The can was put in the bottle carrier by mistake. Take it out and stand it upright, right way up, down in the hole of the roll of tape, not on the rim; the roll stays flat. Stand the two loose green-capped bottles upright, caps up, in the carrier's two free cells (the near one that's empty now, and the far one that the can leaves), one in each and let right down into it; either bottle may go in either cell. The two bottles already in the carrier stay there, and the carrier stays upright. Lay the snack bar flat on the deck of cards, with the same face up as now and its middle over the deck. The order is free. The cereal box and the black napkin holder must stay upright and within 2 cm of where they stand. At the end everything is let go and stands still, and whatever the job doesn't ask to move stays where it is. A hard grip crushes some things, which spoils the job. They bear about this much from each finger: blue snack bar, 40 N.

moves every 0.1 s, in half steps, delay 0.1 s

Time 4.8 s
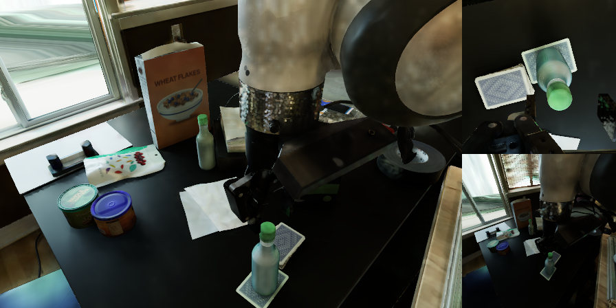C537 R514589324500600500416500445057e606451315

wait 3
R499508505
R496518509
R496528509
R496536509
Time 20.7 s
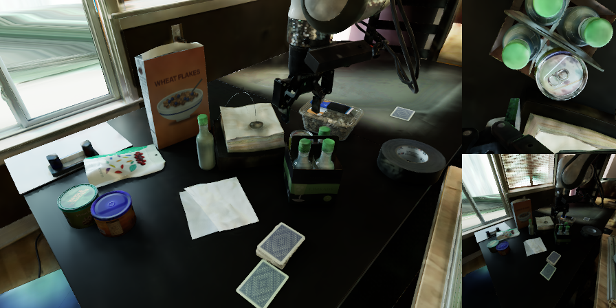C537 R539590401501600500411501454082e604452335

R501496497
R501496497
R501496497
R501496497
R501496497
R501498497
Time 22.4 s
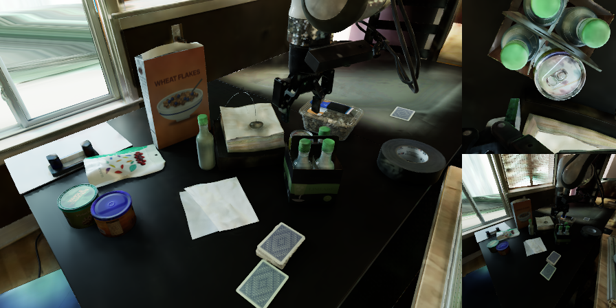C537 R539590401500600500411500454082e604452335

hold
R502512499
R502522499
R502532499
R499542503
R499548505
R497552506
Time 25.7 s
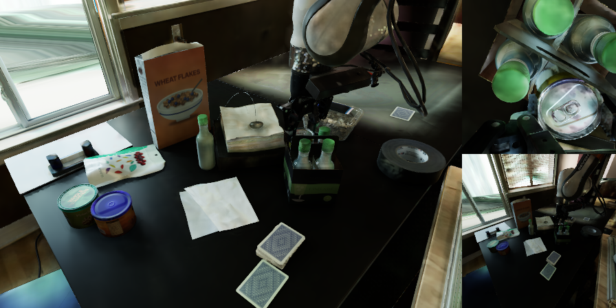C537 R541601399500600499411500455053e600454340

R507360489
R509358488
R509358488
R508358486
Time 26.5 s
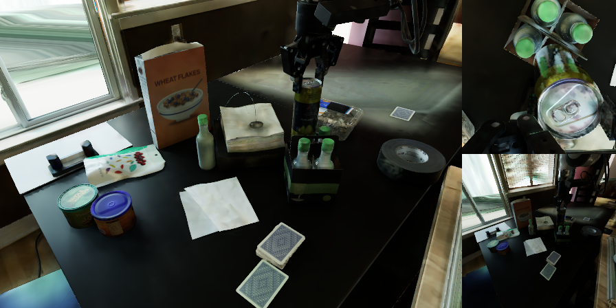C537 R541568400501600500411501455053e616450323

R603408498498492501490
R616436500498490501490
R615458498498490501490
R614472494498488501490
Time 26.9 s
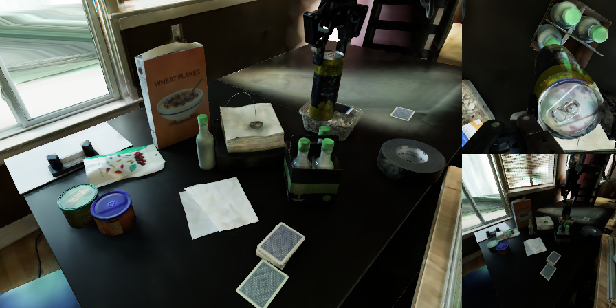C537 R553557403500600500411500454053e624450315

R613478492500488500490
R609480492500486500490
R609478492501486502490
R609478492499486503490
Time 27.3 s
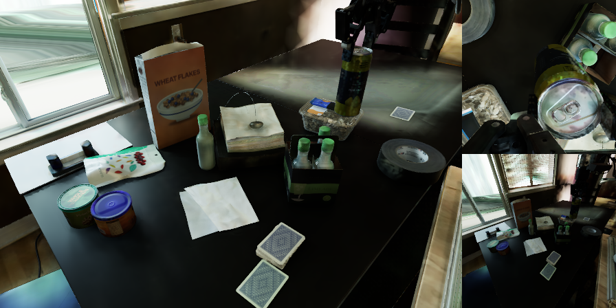C537 R568556406501600500413501451053e630452311

R606478492499488503490
R606478492499488503490
R604478493501486502490
R603478494501486502490
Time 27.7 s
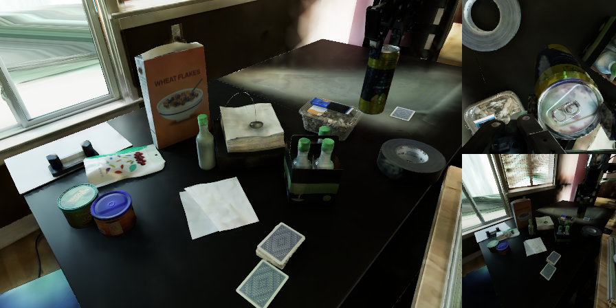C537 R583556408501600500414501448053e634453306

R603482494501486502490
R603486494499486503490
R600488493499486503490
R595500493499486503490
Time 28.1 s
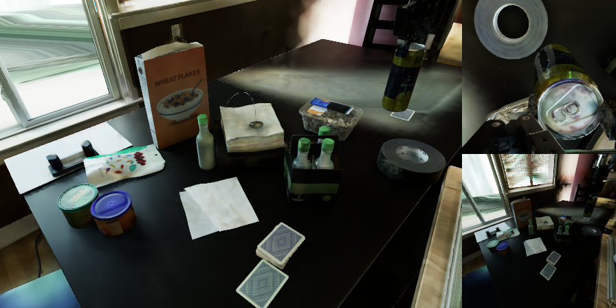C537 R598557411501600500417501445053e636454303

R591512493499488503490
R585520495501488502490
R571538496502488503490
R556550500505488504490
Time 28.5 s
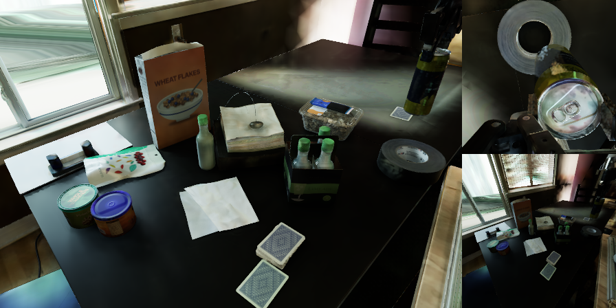C537 R612560411502600498418500442053e638455302

R542554501504488502490
R531546501504490502490
R519538501504490502490
R511530503504492502490
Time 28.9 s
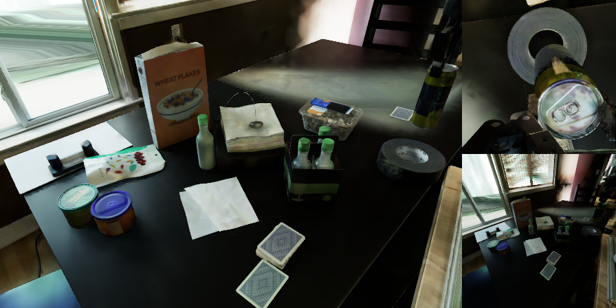C537 R618569411501600498420500440053e637454305

R507524500504492502490
R505518501504494502490
R504514500504494502490
R503510501504494502490
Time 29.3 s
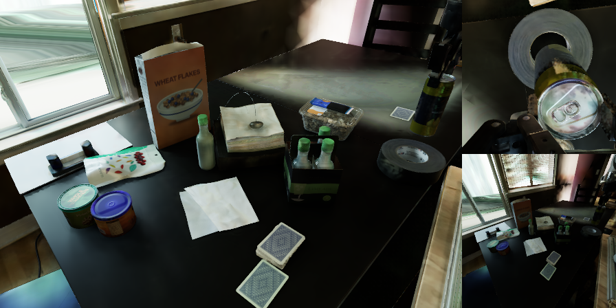C537 R619575412501600498421500439053e636453309

R503508501504494502490
R503506501504494502490
R503506501504494502490
R502500499504494502490
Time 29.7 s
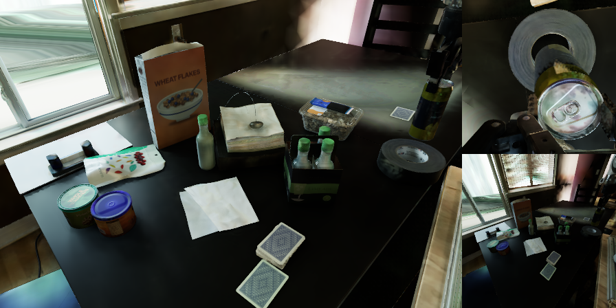C537 R620578412502600498421500439053e635453311

R500494500505494504490
R500490500505494504490
R500488500505494504490
R499486498503496505490
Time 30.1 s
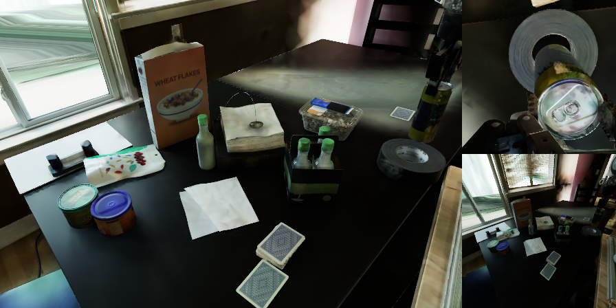C537 R620579412502600498421500439053e634452312

R499486498503496505490
R499486498502496503490
R499488498
R498490497
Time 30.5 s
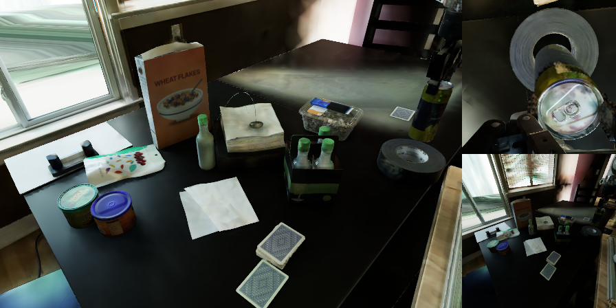C537 R620579412501600499422500437053e635452311

R497494495
R496498493
R496500493
R497500495
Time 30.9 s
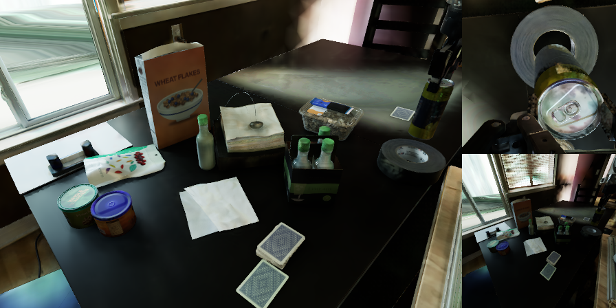C537 R620578412500600501423500437053e635453310

hold
hold
hold
hold
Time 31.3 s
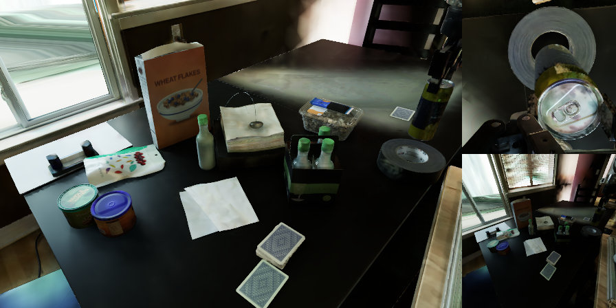C537 R620578411500600500423500437053e636453309

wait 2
R502498503
R502498503
R501514502
R500528500
R500544500
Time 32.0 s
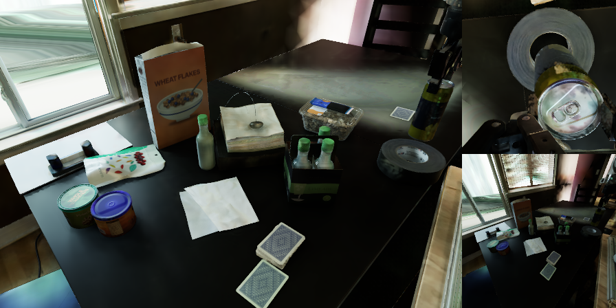C537 R620578411500600499423500437053e635453310

R497556499
R498566501
R498572501
R499574503
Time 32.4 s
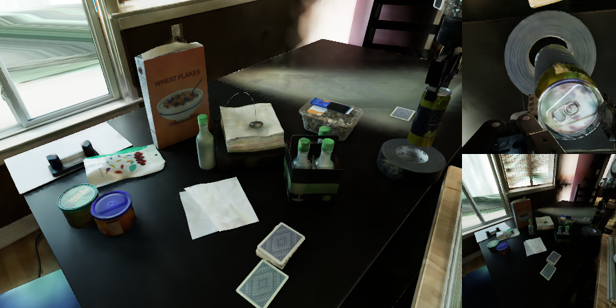C537 R620583410501600498422500437053e633452314

R498572504
R496570505
R494566506
R496556505
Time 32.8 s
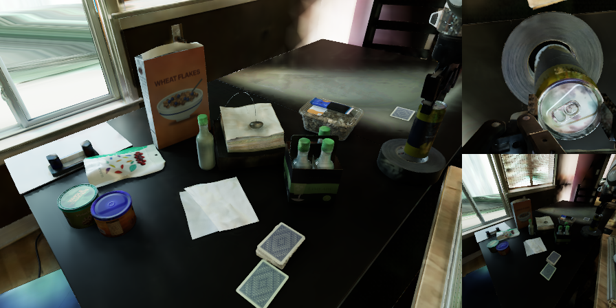C537 R620592410501600498422499437053e630451322

R496548505
R498542504
R498536504
R497532502
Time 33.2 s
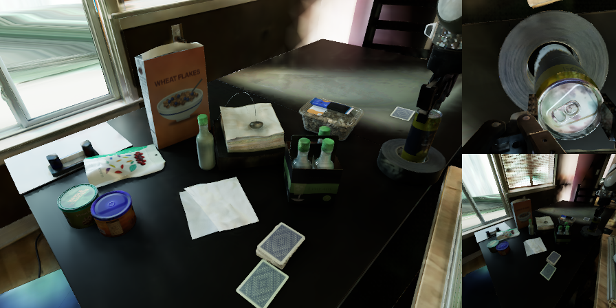C537 R620597411501600498422499437053e627451328

R497532502
R497532502
R498532501
R500526500
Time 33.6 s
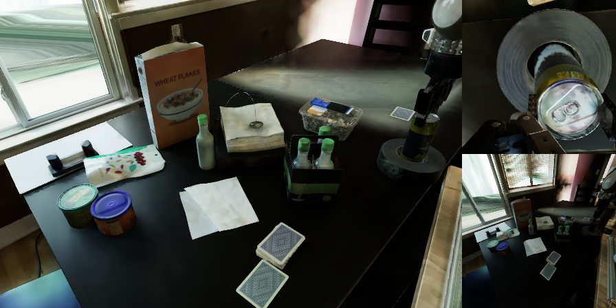C537 R620600411500600498422499437053e625451332

R500520500
R500514500505500501521
R498512501505500501521
R498510501505500501521
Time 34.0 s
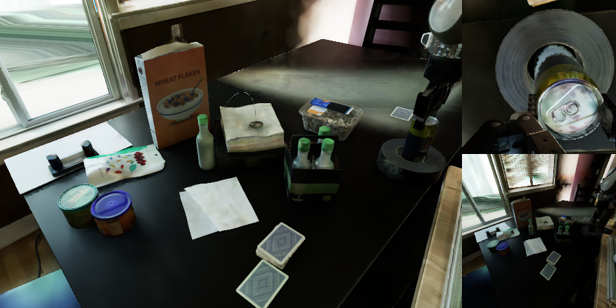C537 R620602411501600498422499437057e624451334

R498510497503500501514
R498512492502500499505
R500510493
R501506495
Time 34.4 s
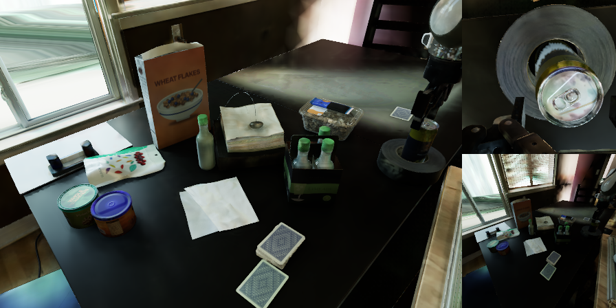C537 R619602411500600500422500437075e624451334

hold
hold
hold
hold
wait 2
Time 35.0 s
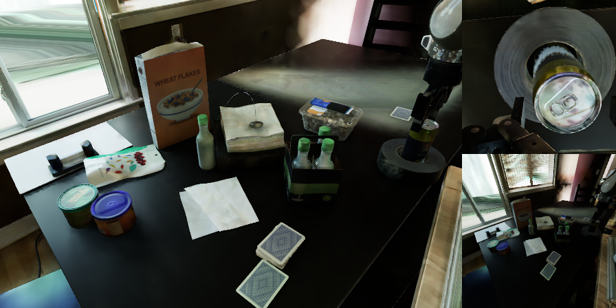C537 R619603411500600500423500437075e624451335

hold
hold
hold
hold
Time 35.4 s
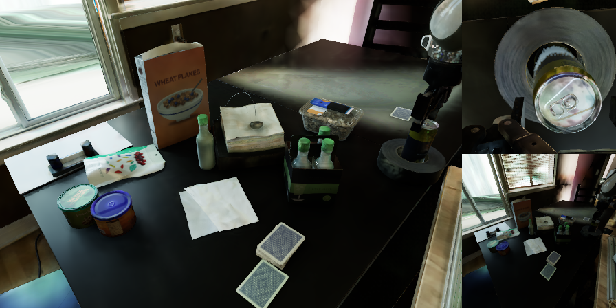C537 R619603411501600500422500437075e624451335

hold
hold
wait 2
R501474502
R501450502
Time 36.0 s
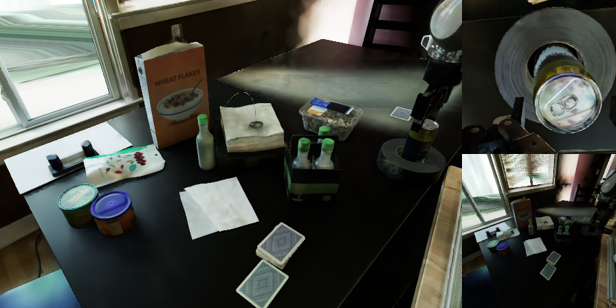C537 R619603411501600500422501437075e624451334

R496430505
R490418503498498504500
R470428524
R456446544498494504500
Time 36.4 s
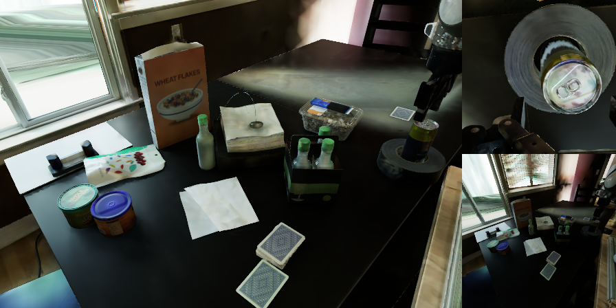C537 R620596413501600501422502437075e628451328

R446464559497494502500
R435482568493492500500
R431494572492490498500
R433504576492488498500
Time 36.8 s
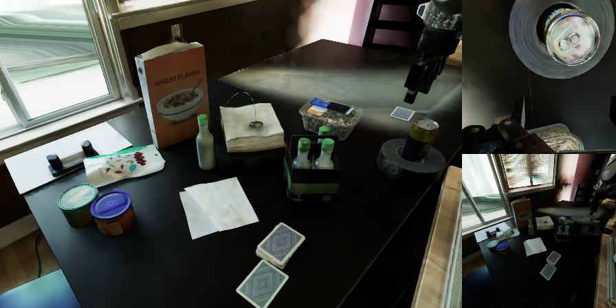C537 R614588422499600504423502436075e627451327

R435510579492486498500
R436512581490486499500
R437512583489484497500
R435512584491484496495
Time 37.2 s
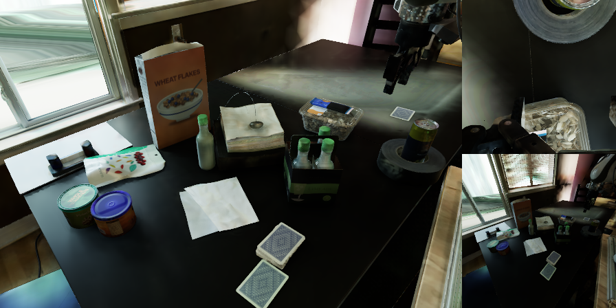C537 R606587433499600504425502434075e619452337

R434514585492484498495
R432516581492484498500
R432520581491484501500
R429522581491484501500
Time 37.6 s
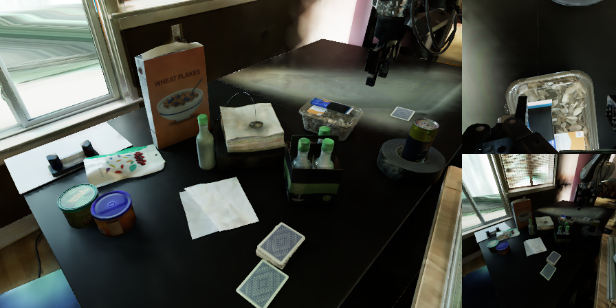C537 R598587446500600504428503430070e610454347

R429524581491484501500
R429534581491486501500
R428542579491486501500
R432548574491486501500
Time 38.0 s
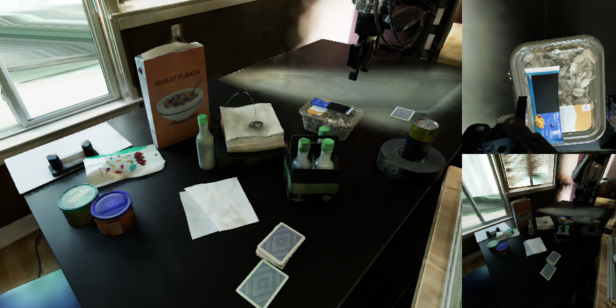C537 R590587458501600503432503427070e602459355

R448546553492488502500
R458554538492490502500
R466558525491490505500
R468558516491490505500
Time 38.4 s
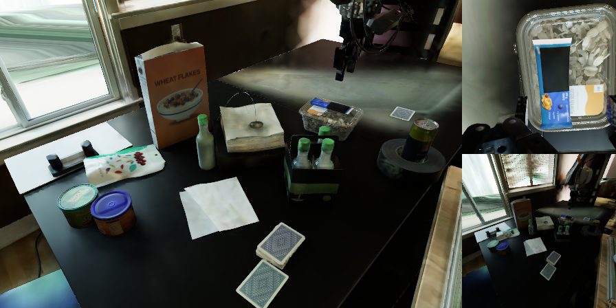C537 R585592466502600503434504425070e595465363

R469556514491492505500
R469550511493492504500
R468544509494492506500
R469540506494492506500
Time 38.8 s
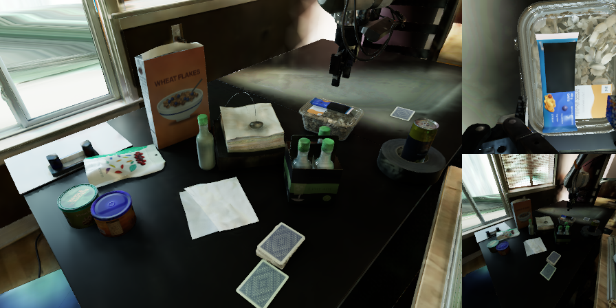C537 R584597469503600502435503424070e593468367

R471538505495492507500
R474538503495494507500
R475540501497494506500
R477536500496494505500
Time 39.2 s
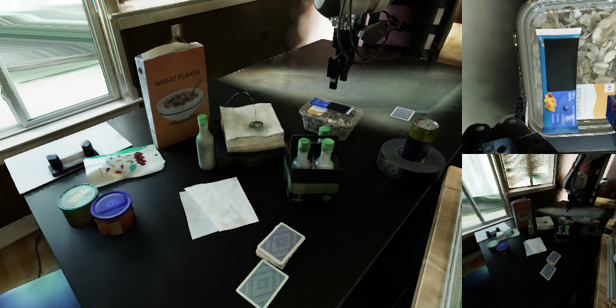C537 R583600470503600501436503424070e592470369

R477532500497494506500
R477526500497494506500
R477522500497494506500
R478522499497494506500
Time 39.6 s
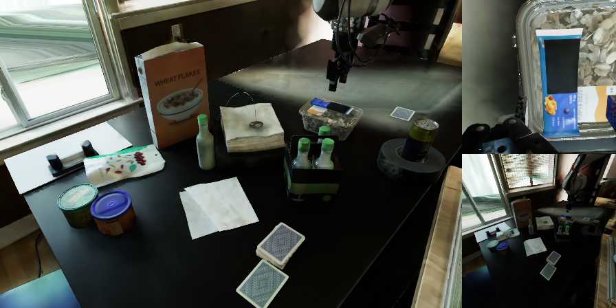C537 R583601470503600501436502423070e591471370

R477522497497494506500
R482520497499496505500
R487514498
R494506501
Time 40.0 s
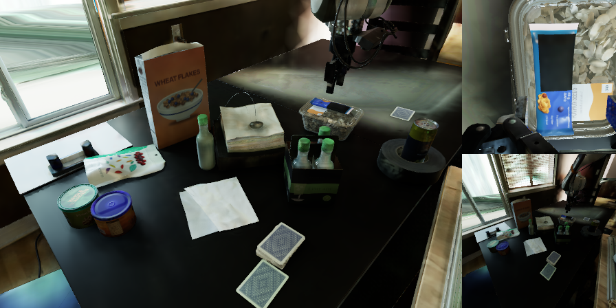C537 R580604470500600500437500422070e591472371

hold
hold
hold
hold
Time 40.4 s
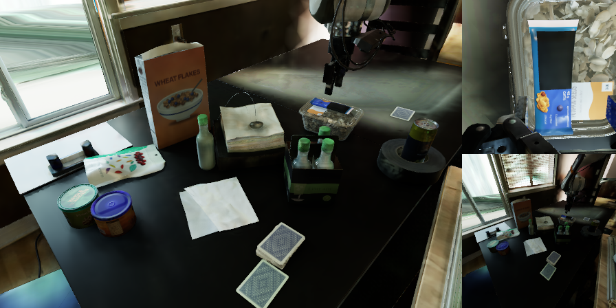C537 R580604470500600500438500422070e590473372

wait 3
R500498496
R500498496
R500498496
R500498496
R500498496
R500498496
R500498496
R500498496
R500498496
R500500496
R501500497
hold
hold
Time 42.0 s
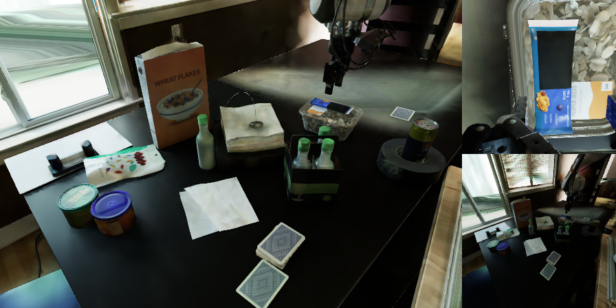C537 R580604470500600500437500422070e591473372

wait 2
R502510503
R504522507
R506534510
R506544515
R507554517
R507558517
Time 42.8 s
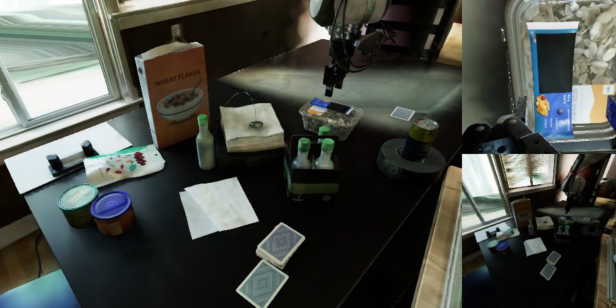C537 R580607469500600500437500422070e590474372

R505560516
R503560517
R501552518
R499546519
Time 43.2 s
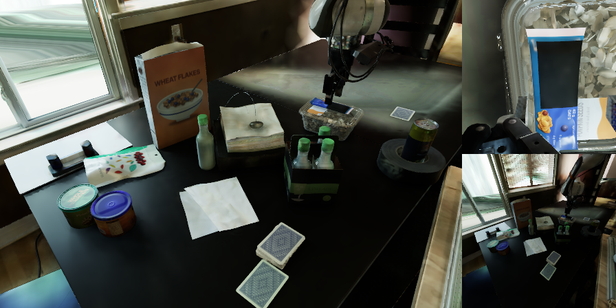C537 R581613469500600500437500423070e589476375

R500532521
R499522522
R499516522500496500460
R499512522500496500460
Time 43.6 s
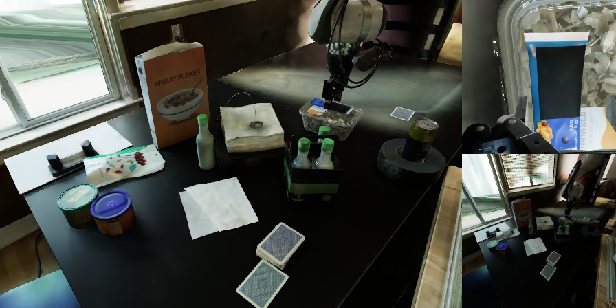C537 R581617469500600500437500423069e589478377

R499512522500496500460
R501512518498498501460
R500512512497498499460
R500510504497500499462
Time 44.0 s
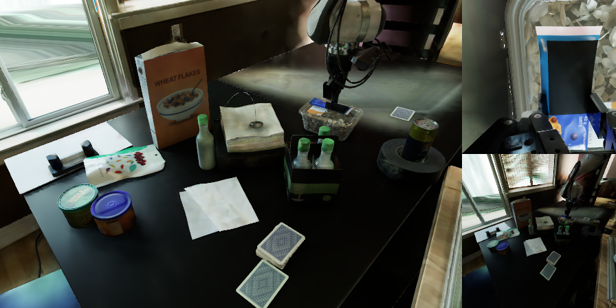C537 R581617471500600501438501422038e589479378

R499510498497500499462
R500510496497500499462
R500510493
R500510493
R500510493
R500510493
R502488492
R501466490
R502438487
R500410484
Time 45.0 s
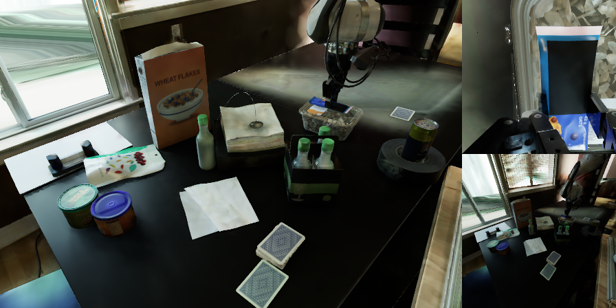C537 R581616473500600501438501422038e589479378

R496376465496502498490
R491354445496504498490
R477358409495508496490
R467374376495510496490
